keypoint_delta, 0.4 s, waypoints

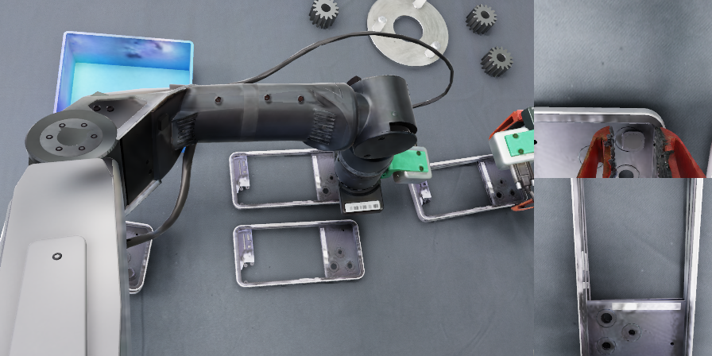R 440 617 250, -19 98 -4, -17 0 99, 93. L 224 672 231, 18 98 2, 10 0 -100, 18. Camera 696, 16 93 33, 99 -17 0

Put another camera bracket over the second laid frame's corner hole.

R500500500500500495500500504 L498484501501499496500499505
